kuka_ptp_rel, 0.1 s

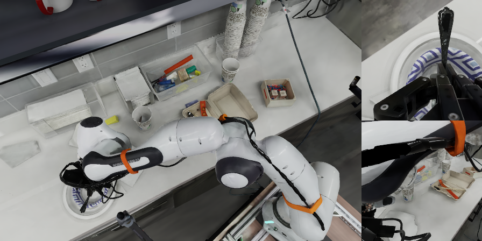R joints 21 49 23 -72 15 124 78, 554 554 104, -23 46 -86, 78 61 12, 7. Camera 173 421 1119, 34 -30 -89, -65 -76 1

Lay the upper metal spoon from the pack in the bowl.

PTP_REL {A1 0.27, A2 0.67, A3 -0.09, A4 0.58, A5 -0.09, A6 0.13, A7 0.02}
GRIP(0.0)
